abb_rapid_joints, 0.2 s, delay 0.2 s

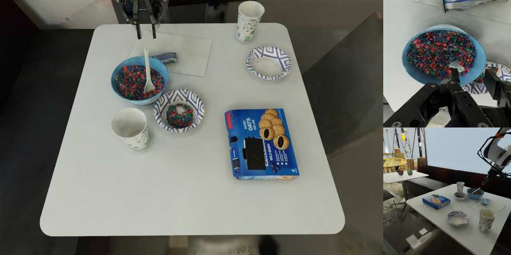R joints -11 20 -18 -130 75 164 -92, 506 -310 159, 45 -5 -89, 10 99 0, 39. Camera 1027 -247 580, -45 5 -89, 13 99 0
MoveAbsJ [-11.1,19.7,-17.8,-130.2,74.8,163.8,-91.9], vmax, fine, tool0;
g_MoveTo 38.9;

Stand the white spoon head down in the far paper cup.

MoveAbsJ [-12.1,20.0,-17.1,-129.2,75.9,163.3,-93.5], vmax, fine, tool0;
g_MoveTo 40.0;
